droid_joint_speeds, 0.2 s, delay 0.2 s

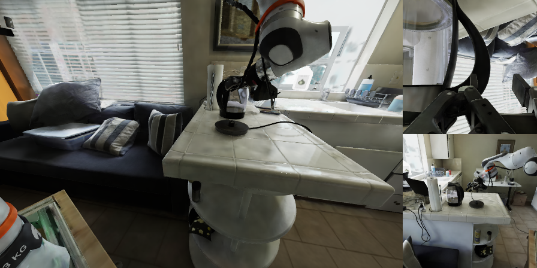R joints -14 32 -13 -85 69 93 -117, 707 -62 168, 28 85 -44, -95 31 1, 46. Camera 116 -319 228, 75 51 -43, 57 -82 3

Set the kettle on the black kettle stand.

[0.01, -0.01, -0.01, -0.01, 0.00, 0.00, 0.00, 0.48]
